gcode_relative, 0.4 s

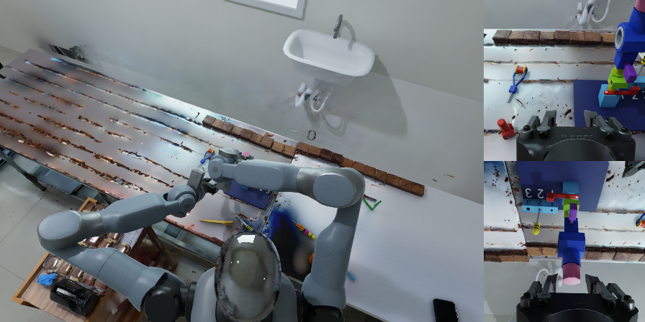R 562 24 262, 69 -22 -69, 31 95 1, 41. L 506 152 131, 66 -26 -71, -36 -93 0, 43. Camera -125 12 1229, 56 2 -83, 7 -100 2

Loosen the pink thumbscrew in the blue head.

T1 G91 G1 X4.8 Y-1.5 Z-5.4 A0.0 B0.0 C0.0 S39.1
T2 G91 G1 X0.0 Y0.0 Z0.0 A0.0 B0.0 C0.0 S43.6
